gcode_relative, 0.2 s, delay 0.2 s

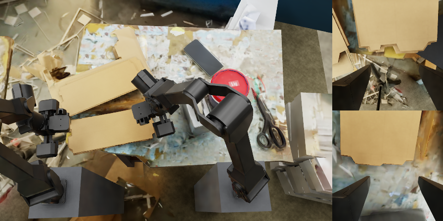R 261 -19 69, 14 17 -98, 95 25 18, 66. L 200 313 59, 2 -14 -99, -100 -6 -1, 66. Camera -59 -57 982, 34 0 -94, -3 -100 -1

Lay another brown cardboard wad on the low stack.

T1 G91 G1 X48.5 Y12.8 Z2.6 A-0.4 B0.2 C3.2 S65.8
T2 G91 G1 X30.7 Y7.7 Z3.2 A-0.1 B0.0 C3.2 S66.4
